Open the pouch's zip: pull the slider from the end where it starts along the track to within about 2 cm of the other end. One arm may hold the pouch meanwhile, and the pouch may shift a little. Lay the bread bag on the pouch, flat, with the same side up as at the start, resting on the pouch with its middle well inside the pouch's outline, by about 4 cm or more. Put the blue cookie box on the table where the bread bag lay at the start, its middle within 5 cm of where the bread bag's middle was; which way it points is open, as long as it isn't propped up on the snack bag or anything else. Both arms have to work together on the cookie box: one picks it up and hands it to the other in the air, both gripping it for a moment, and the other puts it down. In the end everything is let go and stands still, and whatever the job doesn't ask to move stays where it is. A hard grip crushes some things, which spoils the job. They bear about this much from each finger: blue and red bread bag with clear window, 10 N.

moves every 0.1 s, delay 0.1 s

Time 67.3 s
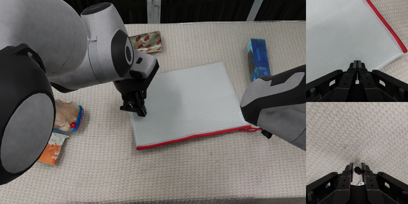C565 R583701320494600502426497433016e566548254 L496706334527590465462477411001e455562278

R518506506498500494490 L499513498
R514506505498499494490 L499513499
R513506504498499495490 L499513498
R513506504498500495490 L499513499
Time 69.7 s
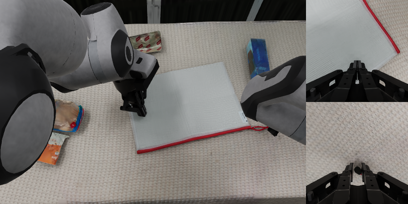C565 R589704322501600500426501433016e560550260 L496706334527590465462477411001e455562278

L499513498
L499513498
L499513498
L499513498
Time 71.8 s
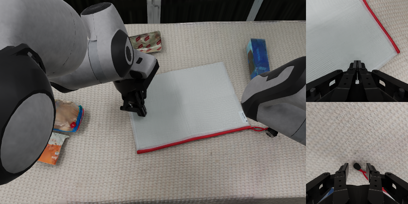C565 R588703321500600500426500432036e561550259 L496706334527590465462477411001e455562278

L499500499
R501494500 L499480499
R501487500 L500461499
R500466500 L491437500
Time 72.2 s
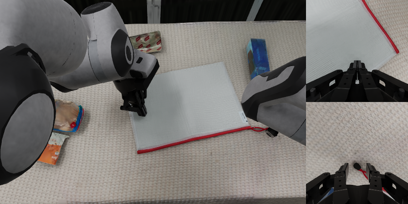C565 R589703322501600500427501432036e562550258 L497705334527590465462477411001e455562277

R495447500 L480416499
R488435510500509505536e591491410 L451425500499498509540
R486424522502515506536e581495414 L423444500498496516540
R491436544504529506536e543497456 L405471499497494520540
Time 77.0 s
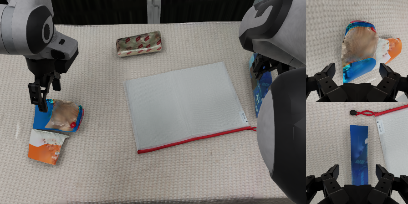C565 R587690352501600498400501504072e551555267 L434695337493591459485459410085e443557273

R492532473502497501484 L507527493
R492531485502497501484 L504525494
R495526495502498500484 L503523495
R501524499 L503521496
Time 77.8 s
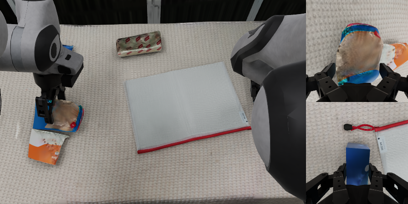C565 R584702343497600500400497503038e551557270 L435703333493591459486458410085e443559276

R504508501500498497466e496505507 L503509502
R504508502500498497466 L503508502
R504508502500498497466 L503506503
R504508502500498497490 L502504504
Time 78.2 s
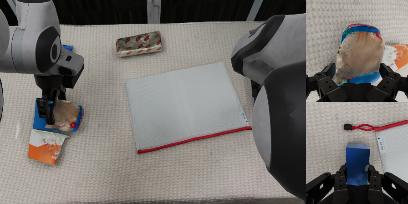C565 R584702343497600500400497503034e551557270 L435704332494591458487458410085e444560277

R504508502500498497490 L501501504
R504508502500498497490 L500499503
R504508502500498497490 L499498501
R504508502500498497490 L499498500
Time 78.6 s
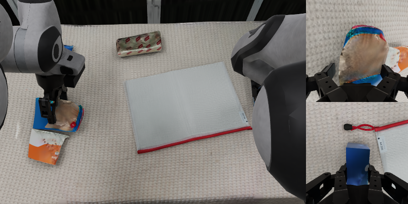C565 R584702343497600500400497503034e551557270 L436705333495591458488458410085e444561278

R504508502500498497490
R504508502500498497490
R504508502500498497490
R504508502500498497490
R504508502500498497490
R504501502500498497490
R504494502500498497490
R504476502500498497490
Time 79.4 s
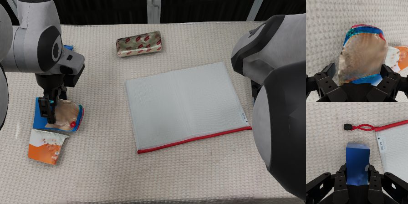C565 R584702343497600500400497503034e551556270 L436705333494591458488458410085e444561278

R503458501500498497490
R499444501
R492437500
R488447498502500504490
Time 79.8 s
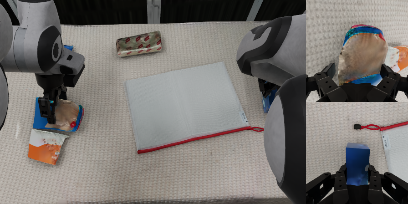C565 R588695344504600498400504501034e552554265 L436705333494591458488458410085e444561278

R486461496502500506490
R487478494502499506490
R490490494501499504490
R492498495
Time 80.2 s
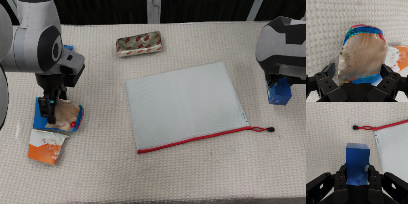C565 R587680344501600499400501502034e567548252 L436705333494591458488458410085e444561278

R495501496
R496501498
R497500498
R497500499
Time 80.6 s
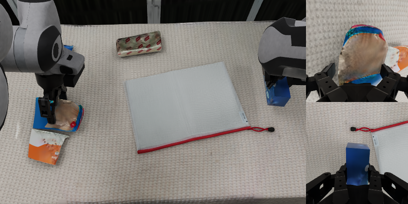C565 R586680343499600499400499502034e570547251 L436705333494591458488458410085e444561278

R498499500
R498499500
hold
hold
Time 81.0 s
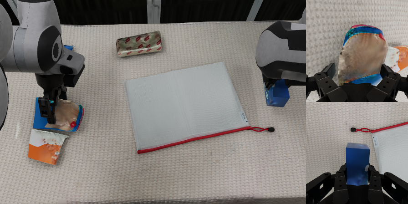C565 R585680343501600499400501501034e570547250 L436705333494591458488458410085e444561278

hold
hold
hold
hold
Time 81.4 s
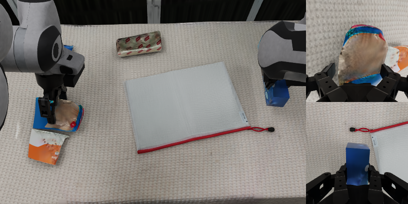C565 R585680343499600499400499501034e572547250 L436705333494591458488458410085e444561278

L500499500500500500483
L500499500500500500483
L500499500500500500484
L500501502
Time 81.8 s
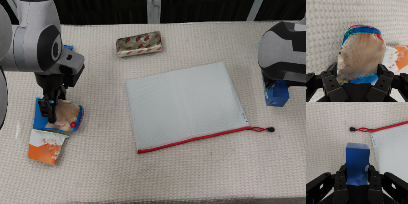C565 R585680343499600500400499501034e572547249 L436705333495590458488457410069e444560278

L500503501
L500503501
L500503501
L500503501
L500503500
L500502500
L500502500
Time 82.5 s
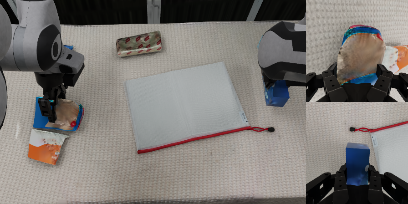C565 R585680343499600500400499501034e572547249 L436704334495591458487458410068e444560277

L500502499
L500502499
L500497499
L500492499
L500482499
L500473499
L500461499
L500451499
L499453499
L498459498
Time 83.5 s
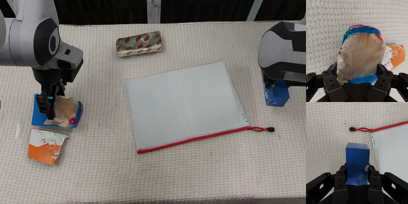C565 R585680343499600500400499501034e572547249 L436698334495591458487458410068e444558274

L497471497
L496481496
L496488495
L496490495
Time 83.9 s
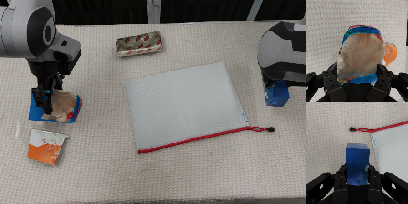C565 R585680343499600500400499501034e572547250 L437692334496591459487459410068e443555270

L496491496
L497492498
L498494499
L499497499
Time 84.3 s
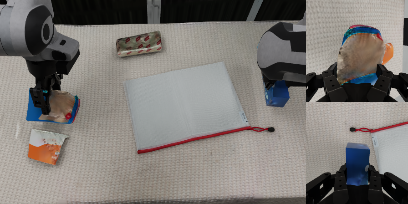C565 R585680343500600499400500501034e571547250 L436690334495591458487458410068e443555269

hold
L500501499
L500502499
hold
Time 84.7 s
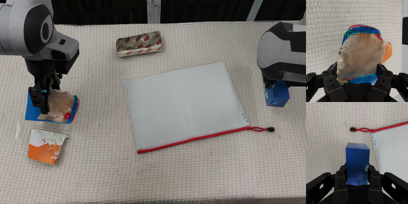C565 R585680343500600499400500501034e571547250 L436689333495591458487458410068e443554268

hold
hold
hold
hold
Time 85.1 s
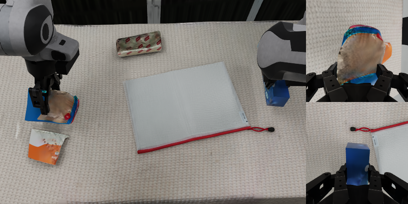C565 R585680343500600500400500501034e571547250 L436689333495590458487457410068e443554268

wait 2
L505498502
L510495502
L526490504
L540484505
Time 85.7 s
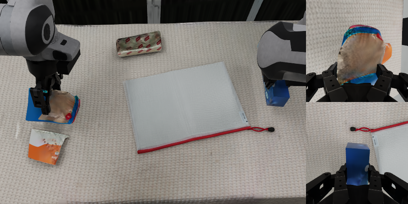C565 R585680343500600500400500501034e571547250 L437689333494591458488458410068e443554268

L562485507
L578488508
L589493509
L594497509498499497500
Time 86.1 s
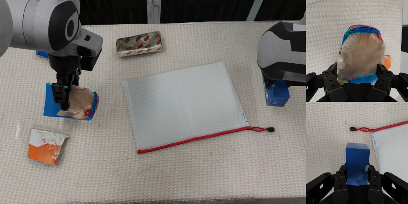C565 R585680343500600500400500501034e571547250 L449686335492591460487459410068e446554266

L594501510497499497500
L593505512497498497500
L592508513496498497500
L593509514495498497500
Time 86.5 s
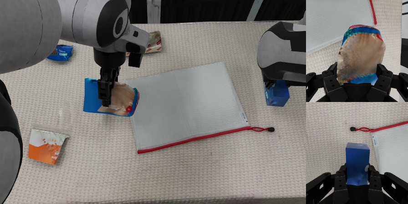C565 R585680343500600500400500501034e571547250 L476683336491592462486461409068e453555267

L592509514495498497500
L591509514495498497500
L579519513495498497500
L567529511495498497500
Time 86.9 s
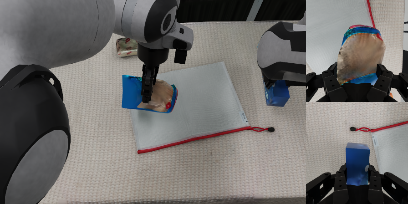C565 R585680343500600500400500501034e571547250 L504684340490592462486461409068e462561274

L544541509495498496500
L527549506494498496500
L516547506495497496500
L511540505496497496500
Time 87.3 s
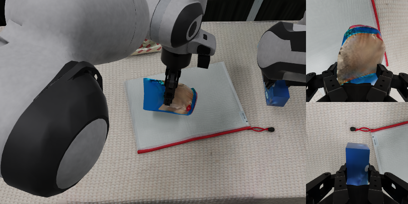C565 R585680343500600500400500501034e571547250 L515694341489592461486460409068e468568280

L511529505497497496500
L510521505497497496500
L510512505497497496500
L510508505497497496500
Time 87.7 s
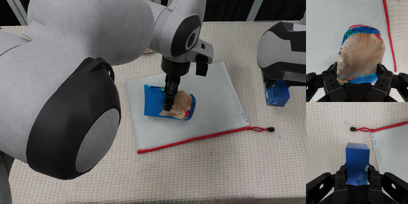C565 R585680343500600500400500501034e571547250 L515702341489591460486459410068e470573284

L510506505498498496517
L509505504498498496517
L509506503497498496516
L509506503497498496500
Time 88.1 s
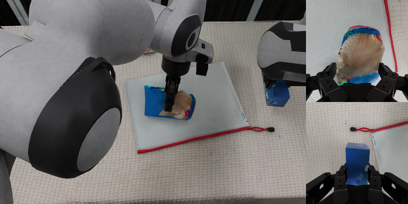C565 R585680343500600499400500501034e571547250 L516702341490591460486459410082e470574285

L508506502497498496500
L505506502498499497500
L502504501498500498500
hold
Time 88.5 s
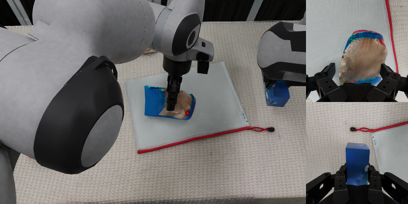C565 R585680343500600499400500501034e571547250 L517704342493591459488458410085e470575286

hold
hold
hold
hold
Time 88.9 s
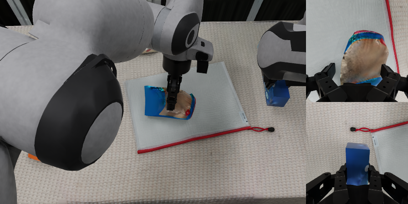C565 R585680343500600499400500501034e571547250 L518704342494591458487458410085e470576287

hold
L500492502
L501485505
L501468513
L501453520
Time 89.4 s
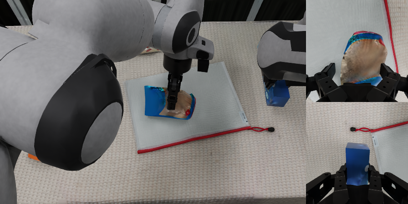C565 R585680343500600499400500501034e571547250 L518702343494590458487457411085e470575286

L491441520504501496487
L480434518507502493487
R494500499501496500490 L458430506513504486488
R489499498501493501490 L440429494516506481500
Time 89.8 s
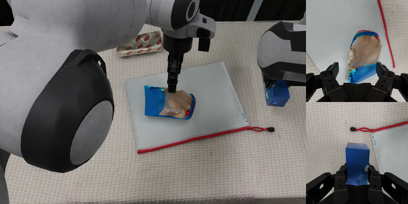C565 R585680343500600499400500501034e571547250 L518691350496591460484460410072e468573285

R473498494502482501490 L428431484519507478500
R460497489503472502490 L422434476521506478500
R442496483505461504490 L431444472519505481500
R428495479506455507490 L442454472517504485500
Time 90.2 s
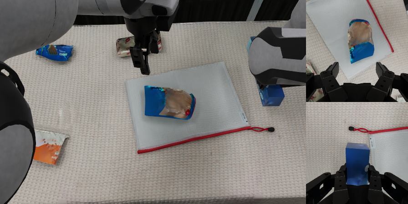C565 R579680343503600499401503486034e572547249 L500668354518595476470482406072e453556268

R421493478507451509490 L459469476513503490500
R418492477507449510490 L473481481510502493500
R418492477507448510490 L486492486506501496500
R419493477507447509490 L493499489504500498500
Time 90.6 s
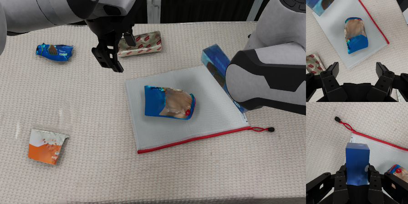C565 R561679338499600501414500449034e578547244 L488658350528595486465496406072e446548252

R428494481507450508490 L495502491
R436495485507452507490 L496502493
R439496493506466506490 L496501493
R438497500505479505490 L496501493
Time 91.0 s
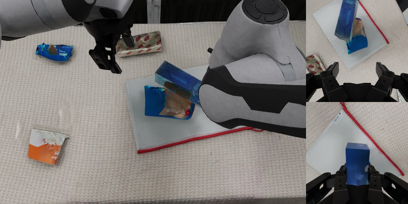C565 R537678333492600503453499412034e581547244 L487657349529595487464498407072e446547250

R441498507503490505490 L496500493
R447499514502494503490 L497498493
R464502518503496500490 L498497495
R478504520503497498490 L500497498
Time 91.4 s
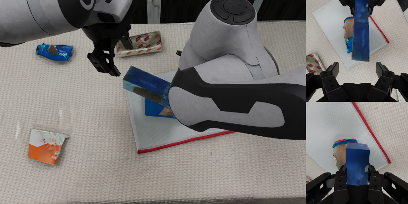C565 R519676331485599502463496407034e577547247 L486658347529595489465500406072e446547248

R491505517504498497490e463499505
R499505513503498497490 L502501501
R503505510503498498490 L502502502
R503504507503498499490 L501503502
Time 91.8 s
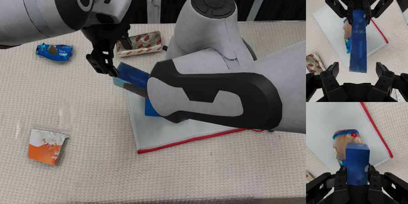C565 R514676334486599503464497407034e569547248 L486657347529595490465501406072e445547247

R503503505503498499490 L500502502
R502502505503498500490 L500502502
R501503503 L500502502
R501503502 L501502502
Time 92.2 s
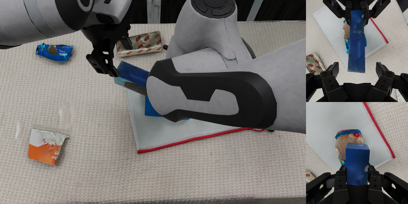C565 R515676336487599504464499407034e567547248 L486657347529595490465501406072e445547247

R501503500 L501502502
R500503499 L501502502
R500502498 L501502502
R499501498 L501502502
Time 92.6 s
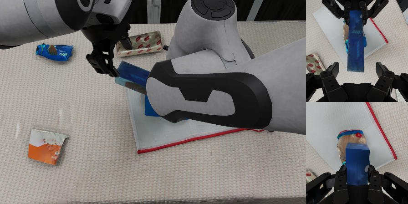C565 R515677336487599505465501406034e566547249 L486657347529595489465500406072e445547247

R499500498 L501501502
R498499499 L501500502
R498499499 L501499502
R498499500 L501499502
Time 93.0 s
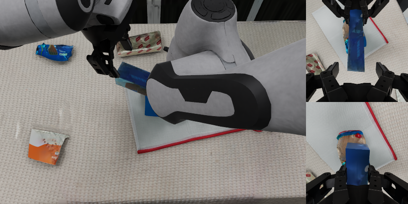C565 R515677336487599505465501406034e566547249 L486658347529595489465500406072e446547247

R499499500 L501499502
R499499500
hold
hold
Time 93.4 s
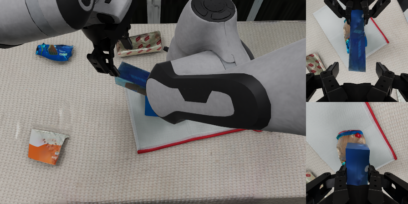C565 R515677336487599505465500406034e566547249 L486657347529595489465500406072e446547248

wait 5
L502505498
L503511497
L507523496
L510535495
L511540494500500501486
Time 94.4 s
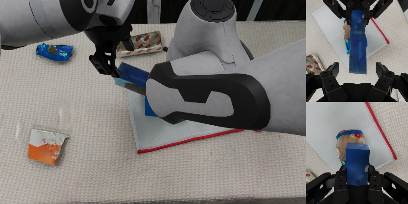C565 R515677336487599505465500406034e566547249 L487659347530595489465500406072e446547249

L511541493500500501486
L508532494501500500487
L505523495
L501513496502500500460
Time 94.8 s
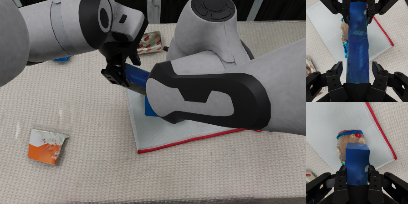C565 R515677336487599505465500406034e566547249 L491671346529595488466499406058e448549255

L499505497502501500460
L498501497502501500460
L498500498502501500460
R499499498 L497500498502501500465
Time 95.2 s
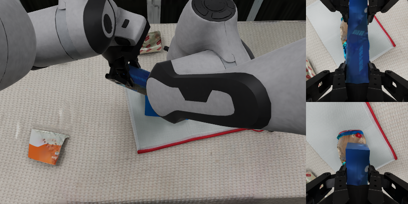C565 R515677336487599505465500406034e566547249 L492674346529595488466499406035e449550256

R499499498 L497500498502501500465
R499499498 L497500498502501500465
R499499498 L497500498
R499499498 L497500498
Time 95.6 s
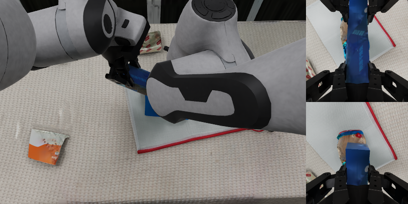C565 R515677336487599505465500406034e566547249 L492674346529595488466499406035e449550256

R499499498 L497500497
R499499499 L498499498
L498499498
L499499498
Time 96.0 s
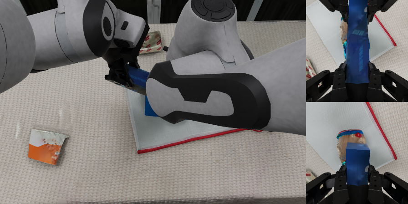C565 R515677336487599505466500406034e566547249 L492674346529595490466500406035e448549256

L499499498
hold
hold
hold
R501499499499501500536
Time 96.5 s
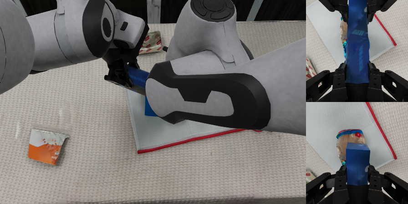C565 R515677336487599505466500406034e566547249 L491674345529595490466501406035e448549255

R501499499499501500536
R501500500499500500536
R501500500500500499529
R502501500500500499518 L501497502
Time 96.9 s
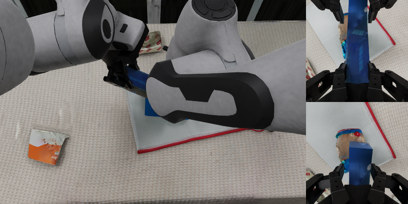C565 R514677336486599505465500406053e567547249 L491674345529595490464501407035e448549255

R502503500500500498506 L501496504
R502503500 L501496504
R502503500 L501497503
R502503501 L501498503
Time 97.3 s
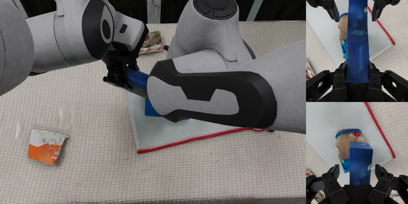C565 R514676336486599504465499406070e567547249 L491674344529595490464501407035e448549255

R502502501 L502499502
R502502501 L502499502
R502502501
R502502501
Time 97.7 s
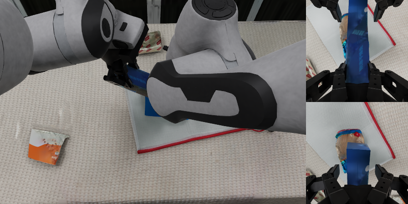C565 R514676336486599505465499406070e567547248 L491673345529595490465501406035e448549255

R502502501
R501502501 L500502500
R503497500 L500502500
R506491499 L500502500
